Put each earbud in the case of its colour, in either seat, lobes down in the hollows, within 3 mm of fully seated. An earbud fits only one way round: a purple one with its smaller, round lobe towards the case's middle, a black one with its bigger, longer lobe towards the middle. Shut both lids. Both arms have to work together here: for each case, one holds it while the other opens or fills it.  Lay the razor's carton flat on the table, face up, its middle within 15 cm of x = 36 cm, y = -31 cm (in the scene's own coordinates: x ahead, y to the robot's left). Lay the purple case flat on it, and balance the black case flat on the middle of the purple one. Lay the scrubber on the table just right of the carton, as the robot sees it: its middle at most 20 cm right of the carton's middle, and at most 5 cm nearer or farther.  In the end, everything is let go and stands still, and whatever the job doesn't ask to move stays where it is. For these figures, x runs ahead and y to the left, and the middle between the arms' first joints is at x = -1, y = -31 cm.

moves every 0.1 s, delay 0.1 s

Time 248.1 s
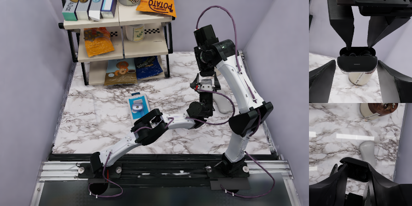C560 R562667397519573566591462515034 L564672389501461592590460482069

R501495498498495485500 L504525501494499490490
R507494498500500493500 L505525502495499498490
R509493498502504500500 L506525502497499505490
R513492498503509507500 L507525502498499512490
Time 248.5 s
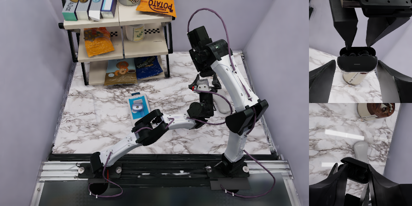C560 R561667397522572566587455520034 L564672389498463593586452483069

R515492496504513513500 L508525502499498518490
R518492495505516519500 L509525501500499524490
R517491493506518523500 L509523501501499528490
R515490492507518524500 L509521501502499529490
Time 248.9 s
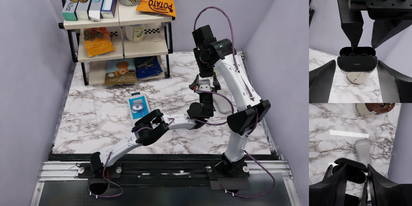C560 R567668397522574563593465509034 L564675389501462593591463484069

R511489493507517525500 L508512501503500529490
R507492494507516524500 L508506501503500527490
R505493495507515523500 L507504500503500526490
R503494495506513521500 L506500501503500522490
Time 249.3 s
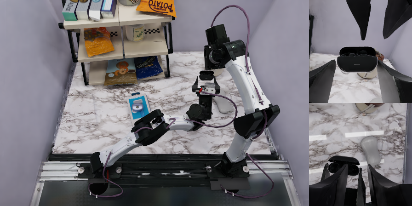C560 R572668395517575563598483493034 L566678389510461592597484483069

R501493496506511518500 L504501501502500519490
R499493497506508514500 L503502502501500514490
R498496497505506509500 L502504503501499511490
R498498496504504506500 L502504503500499508490
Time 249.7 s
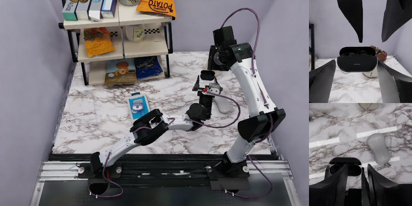C560 R573669394514576564599495485034 L566677388515460590598496482069

R499499497504503505500 L501505503500499506490
R499498497504503504500 L501505503499499505490
R499497498504502504500 L501505503499499505490
R500496498505503504500 L501505503499499504490
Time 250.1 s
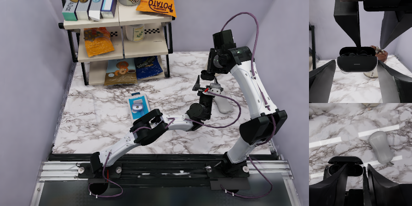C560 R573672393513576563599496485034 L567678388516461590598499482069

R500496498505503504500 L500503503500500503490
R500494498504503503500 L500502502
R500491500504502503500 L499501502
R500490501504502503500 L498501502
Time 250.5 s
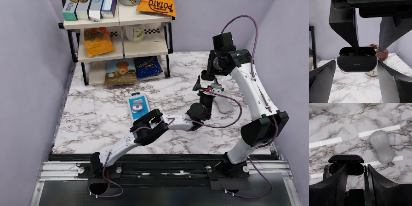C560 R573674393513576564599496485034 L567678388517461590598501482069

R500490500504502503500 L498501502
R500491500504502503500 L498501501
R500491499503502503500
R500492499503502502500
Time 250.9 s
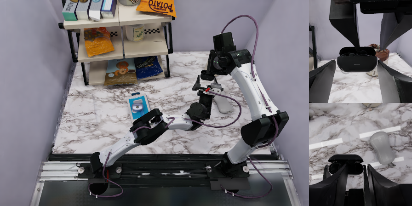C560 R573673393512575565599498484034 L567679389517461591598502482069

R500494499502502502500
R500497500 L500498499
L500498499
hold
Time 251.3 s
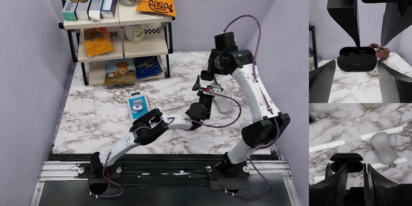C560 R573672393512574566598500483034 L567679389517461591598502482069

L500498500
hold
R500502501 L500498500
R501505501
R501505501
R501508500 L500498499
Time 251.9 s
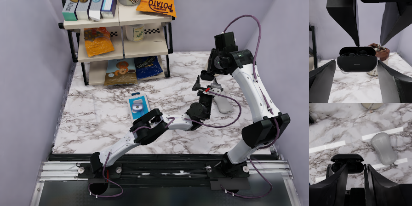C560 R573672393512574566598500482034 L567679389517461591598502482069

R501509501
R501509501
R501509502
R501507503
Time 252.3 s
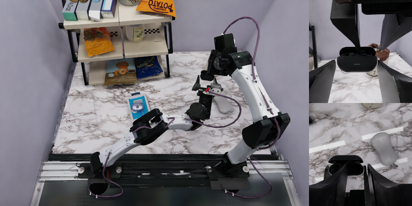C560 R573674393512574566598500482034 L567679389517461591598502482069

R501506503
R501505501
R500505500
R500505499
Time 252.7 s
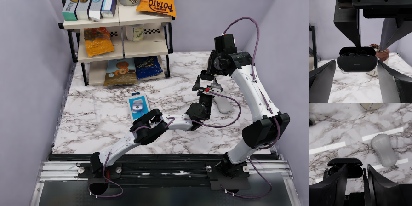C560 R574675394512574567598500481034 L567679389517461591598502482069

R500504499
R500504499
R500504499
R500503499
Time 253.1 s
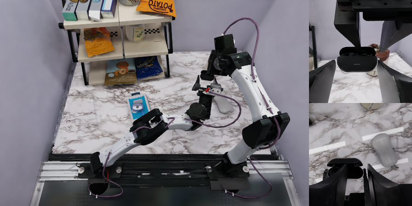C560 R573675394512574566598500482034 L567679389517461591598502482069

hold
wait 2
R501500500503499499500
R502500500506500498500
R503499499506500498500
